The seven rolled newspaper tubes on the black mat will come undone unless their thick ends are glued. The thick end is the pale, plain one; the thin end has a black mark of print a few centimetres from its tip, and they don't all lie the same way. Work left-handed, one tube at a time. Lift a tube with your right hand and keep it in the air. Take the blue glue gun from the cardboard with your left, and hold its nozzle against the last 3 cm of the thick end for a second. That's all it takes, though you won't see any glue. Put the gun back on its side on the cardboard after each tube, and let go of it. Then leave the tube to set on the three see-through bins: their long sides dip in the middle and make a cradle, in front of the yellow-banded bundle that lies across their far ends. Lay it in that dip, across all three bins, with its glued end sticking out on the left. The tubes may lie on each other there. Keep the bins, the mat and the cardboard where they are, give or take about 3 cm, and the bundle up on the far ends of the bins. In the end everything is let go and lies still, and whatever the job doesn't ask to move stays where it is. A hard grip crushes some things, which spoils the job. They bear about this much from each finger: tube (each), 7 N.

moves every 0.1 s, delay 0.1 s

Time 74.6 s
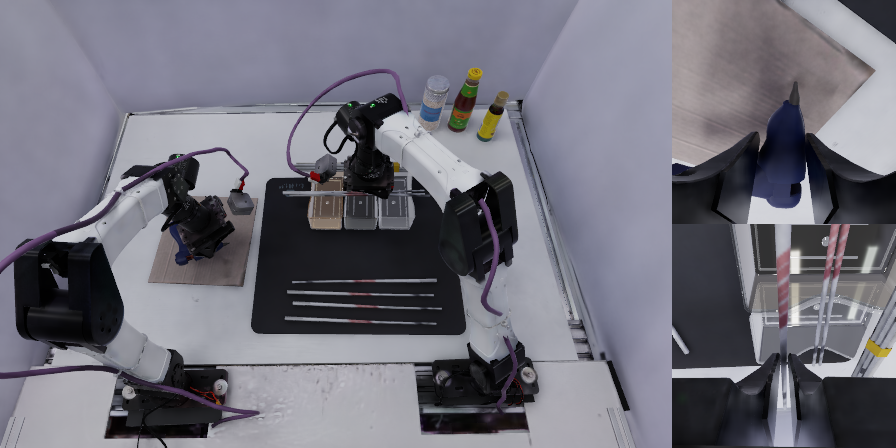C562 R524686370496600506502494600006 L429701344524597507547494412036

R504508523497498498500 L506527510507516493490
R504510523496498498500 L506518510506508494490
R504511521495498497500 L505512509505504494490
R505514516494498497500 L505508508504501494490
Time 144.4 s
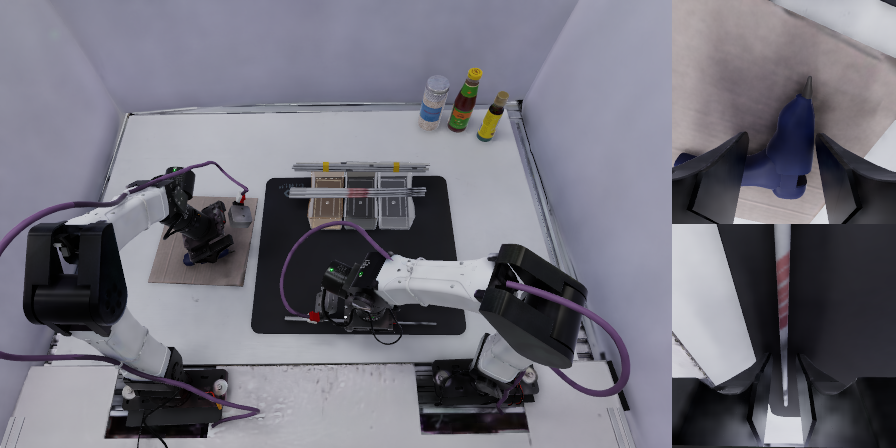C562 R526713306502600499504501600019 L428711348532594510534498406053

L501505495
L501502498
hold
hold
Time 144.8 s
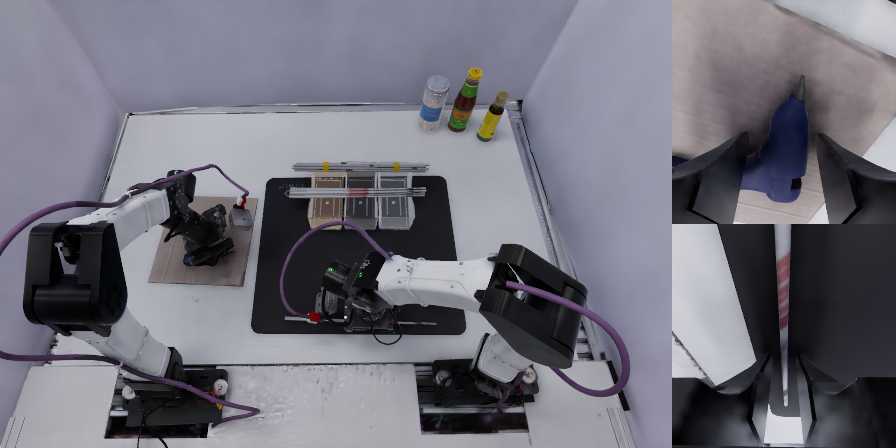C562 R526713306502600499504501600019 L428712347531595509533498406053

hold
hold
R500500500499499500488
R500500500499499500488
R500500500499499500492
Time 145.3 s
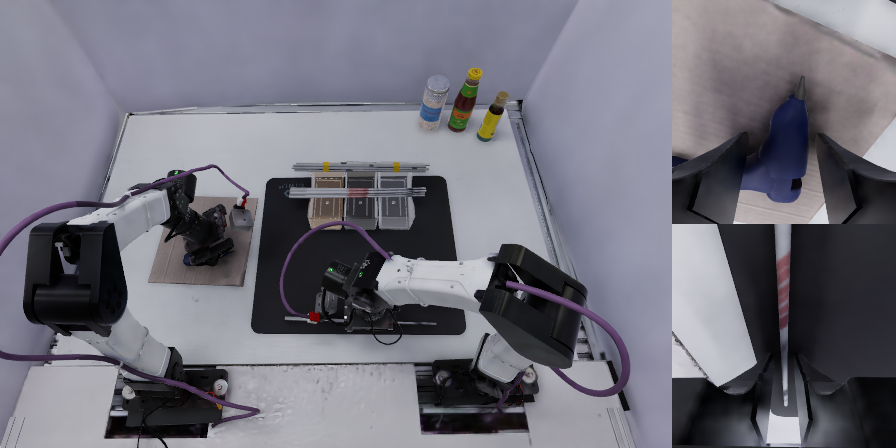C562 R526713306502600499504501600011 L428713347531595509533498406053

hold
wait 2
R500487501
R500475501
R499463516 L501500500500500499460
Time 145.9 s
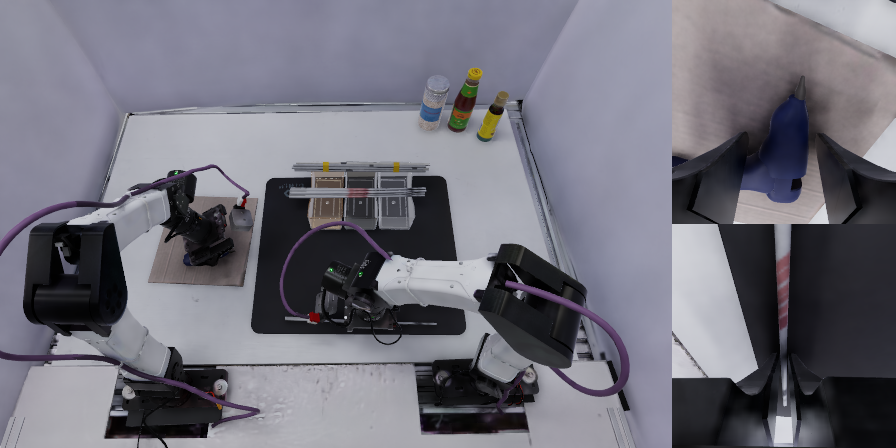C562 R526713306502600499504501600006 L428713347531595509533498406053

R498453530 L501500500500500499460
R499454547 L501500498500500499460
R503460553 L501500497499500499463
R506469554499497499500 L500485496499500499463
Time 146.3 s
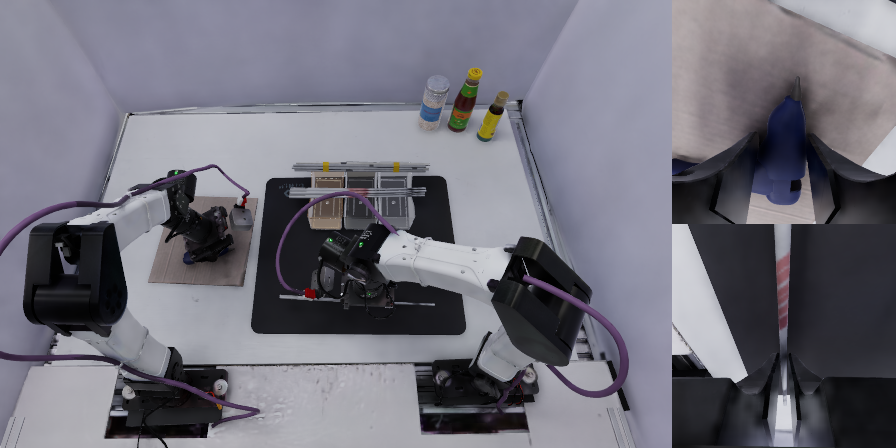C562 R523701316499600501506499600006 L428713348531594510533499406037

R507475554498495497500 L500470497499500499463
R507476554498495497500 L509452496497491500490
R505474555499495498500 L518436499498483502490
R506476556499495498500 L533435500498471504490
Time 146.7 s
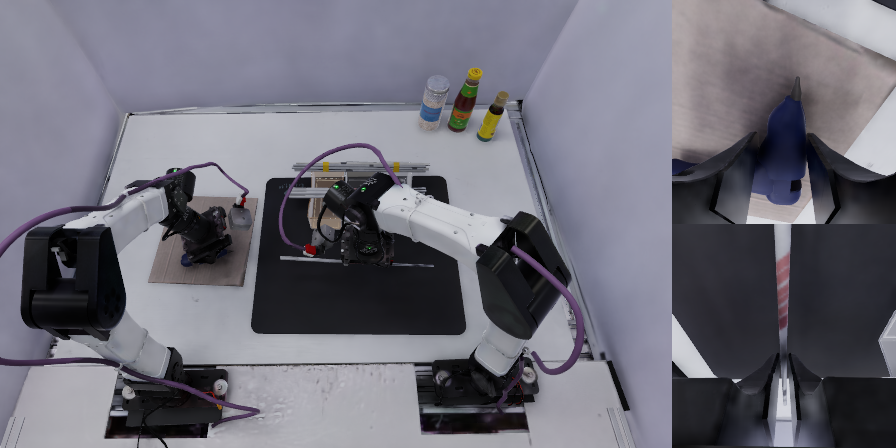C562 R524694335500600500505500600006 L429708346531595507535496406037

R507478556498495498500 L541442493496462506490
R508485546498495498500 L545453487493455507490
R508491536498496498500 L545458487492450508490
R508494517498496498500 L545458490493447509490
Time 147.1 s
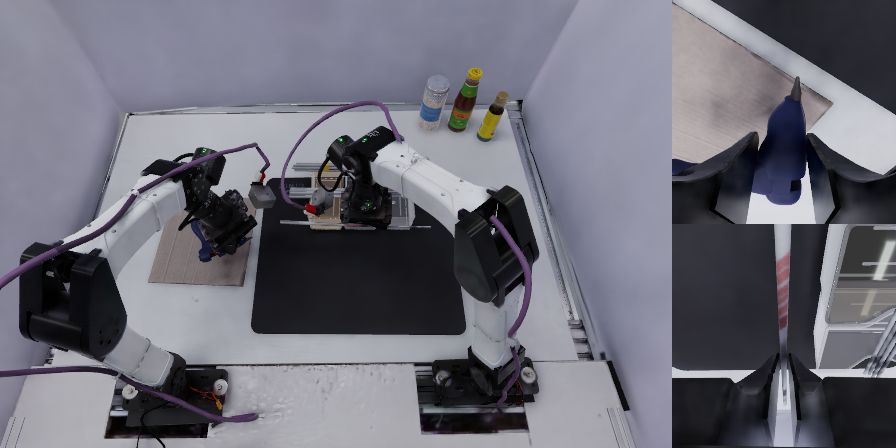C562 R524690353499600501503499600006 L445693343525596510557493418037

R505493506498497498500 L545459492494446509490
R505493501 L546464494493445509490
R504493500 L546468494492445510490
R503494501 L534478506494450510490
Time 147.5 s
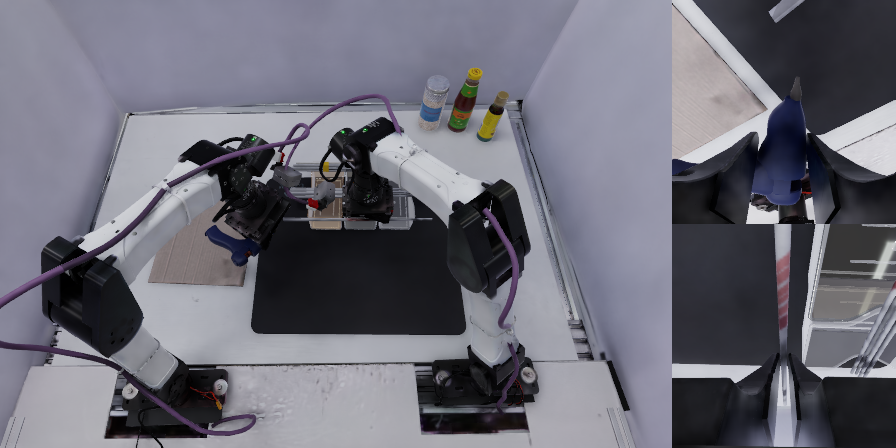C562 R525690356501600499500501600006 L463681340514598510586493449037

R502495501 L521489517495456509490
R502495502 L503499521497467508490
R502497502 L493502523499477507490
R502499501 L490499520502485505490
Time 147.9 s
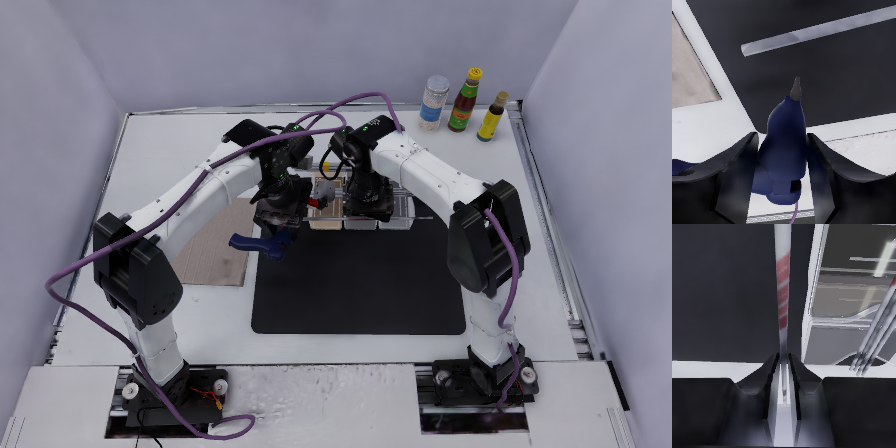C562 R525688356501600499499501600006 L474680342505600506598497481037

L490495519504491503490
L492493516504494502490
L493493514504495502490
L493493513504496502490
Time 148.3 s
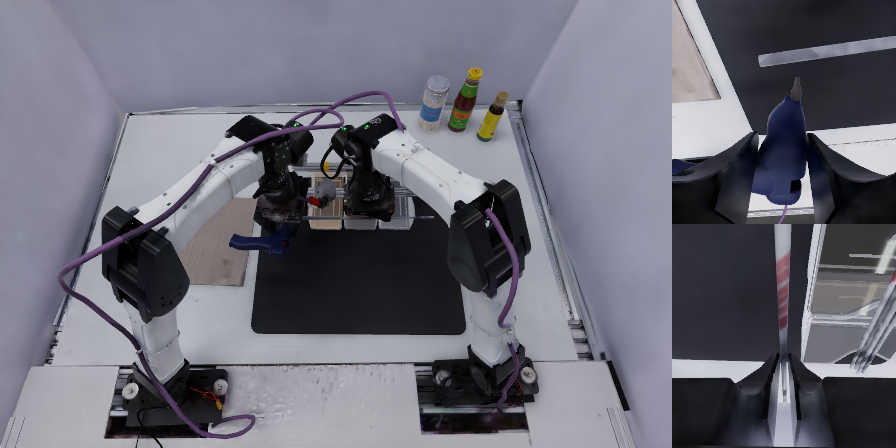C562 R525688356501600498500502600006 L473681344503600505599498488037

L493494512504496502490
L493493511504496502490
L493494511504496502490
L493494510504497502490
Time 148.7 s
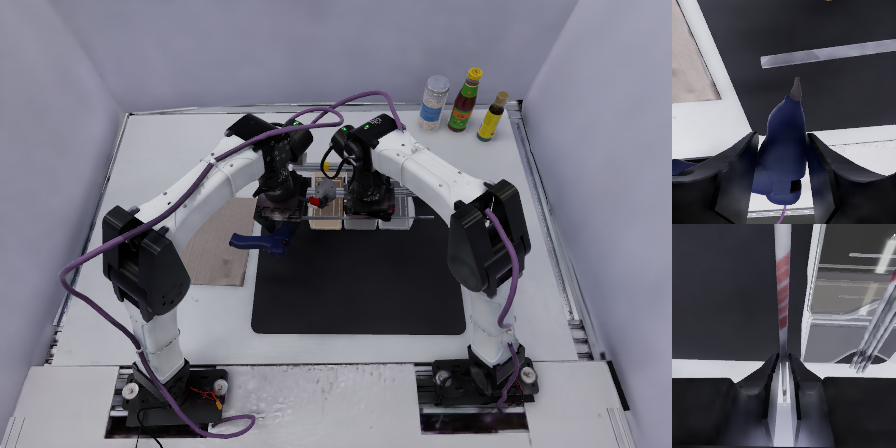C562 R525688356501600499500501600006 L473681345502600505599498489037

L495497507503498502490
L497499503
hold
hold
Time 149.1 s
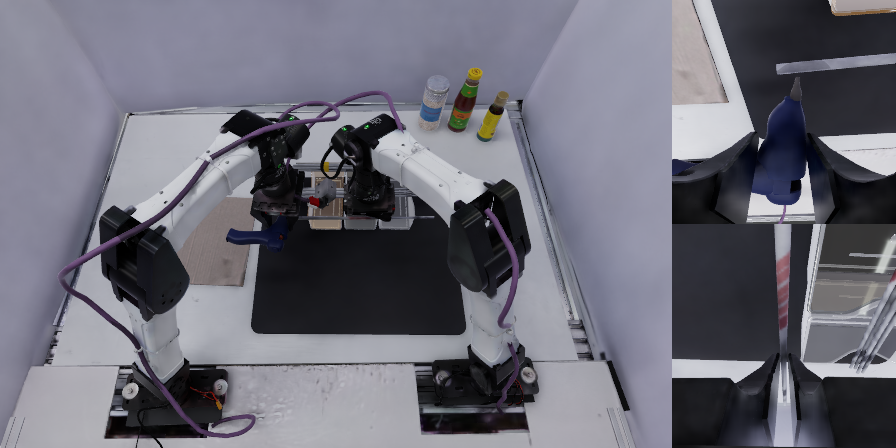C562 R525688356501600499500501600006 L471680347501600508600500491037

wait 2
L502505498499500500490
L502510497498500501490
L502513496
L502516495497501502490
L502515494497501502490
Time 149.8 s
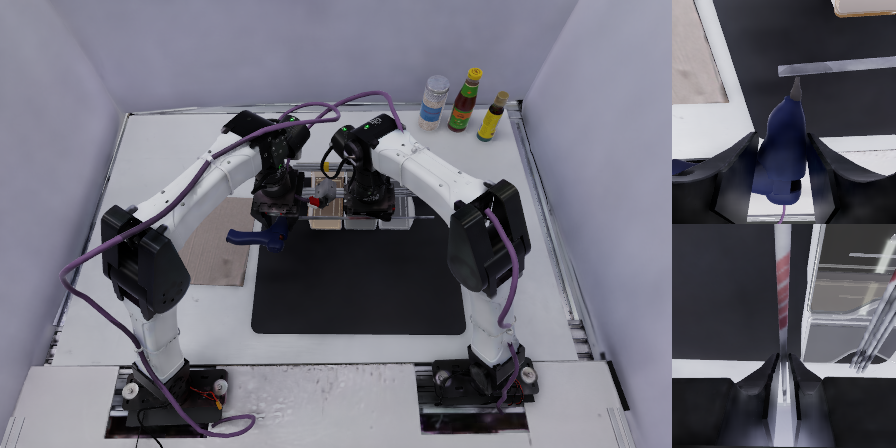C562 R525688356501600499500501600006 L471681347499600507600501492037

L503513496
L503511496
L503510497
L503509497
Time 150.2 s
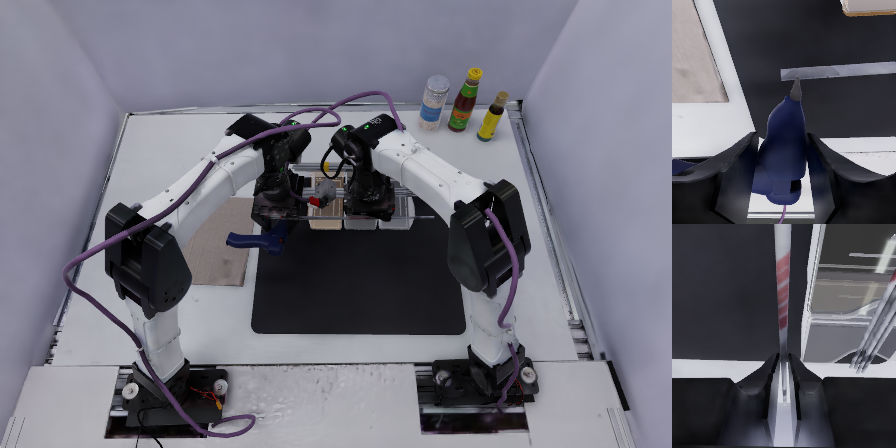C562 R525688356501600499500501600006 L471683347498600506600502492037

L502508498
L502508498
L502507498
L502507498
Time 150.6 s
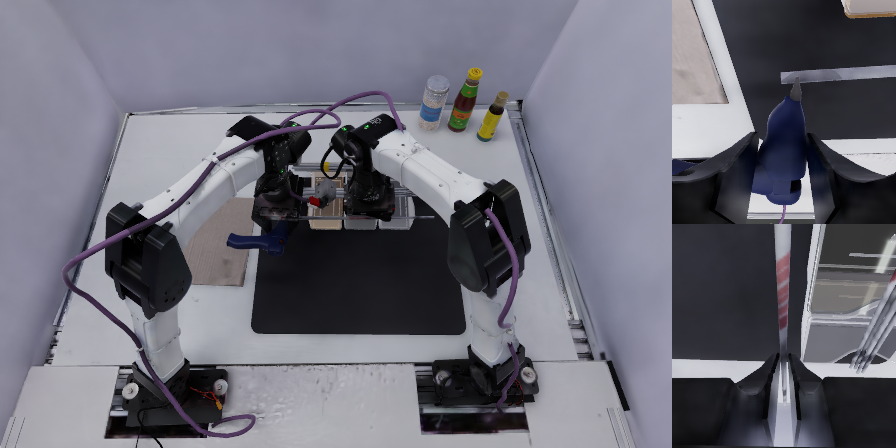C562 R525688356501600499500501600006 L471684347498600506600502493037

L502508497
L502508497
L502506498
L503503499
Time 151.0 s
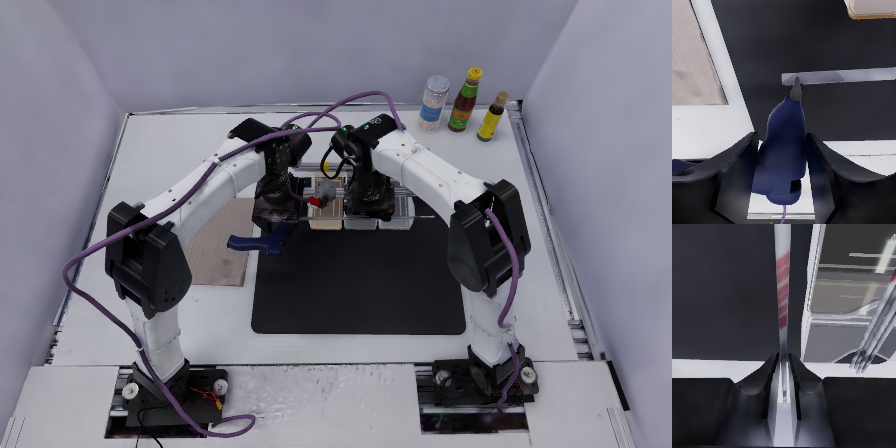C562 R525688356501600499500501600006 L470685346498600505600503493037

L503503499
L502503498
L502503498
L502502498
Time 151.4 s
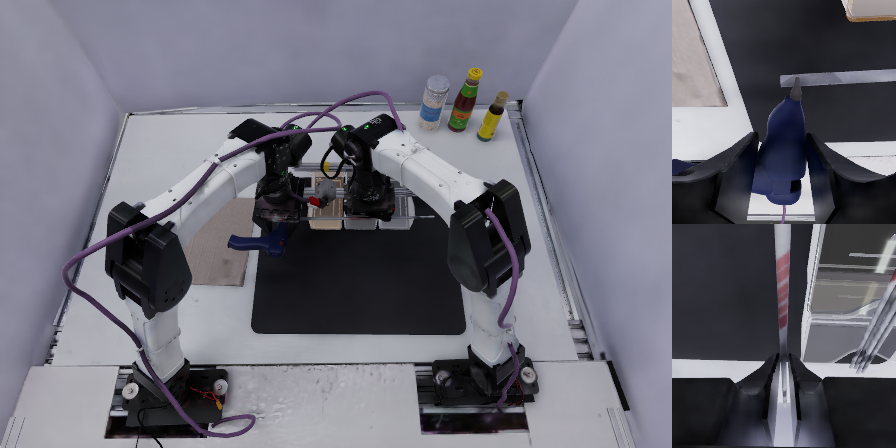C562 R525688356501600499500501600006 L471686347498600505600503492037

hold
hold
hold
hold
